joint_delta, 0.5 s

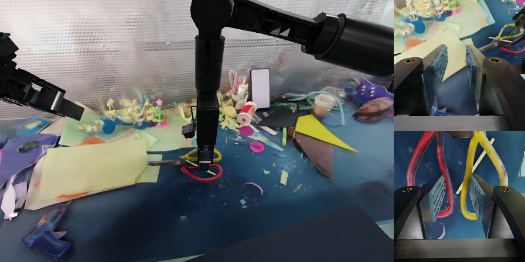R joints 24 73 -77 110 101 -12, 406 -124 69, 3 0 -100, 96 -27 2, 29. L joints -58 49 -94 57 -90 151, 410 119 284, 47 -33 -82, -57 -82 0, 21. Torso joints 0. Base. Head -17 42. Camera 104 -15 466, 71 -21 -67, -29 -96 0

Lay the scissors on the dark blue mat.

R506702581533462513471 L500500500500500500502 B500500500 E500499
